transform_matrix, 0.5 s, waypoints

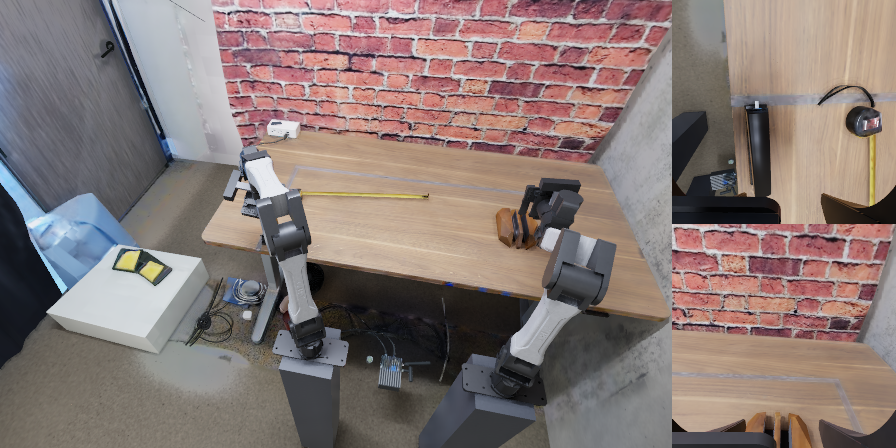R 515 -355 177, 99 -3 -14, -2 -100 8, 72. L 351 429 145, 28 11 -95, 96 -2 28, 74. Camera -404 101 946, 67 13 -73, 19 -98 0
right matrix: 0.138 -0.020 0.990 0.515 0.074 -0.997 -0.030 -0.355 0.988 0.077 -0.136 0.177; gripper: 0.072
left matrix: -0.011 0.960 0.280 0.351 0.993 -0.022 0.114 0.429 0.116 0.279 -0.953 0.145; gripper: 0.074

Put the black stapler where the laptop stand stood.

done
